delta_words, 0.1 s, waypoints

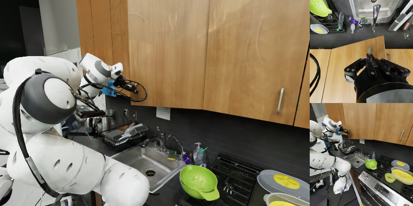R -118 122 925, 64 54 55, -65 1 76, 11. Camera 722, 0 20 98, 100 0 0

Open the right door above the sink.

R right 3 up 4 near 11 cw 1 close 11
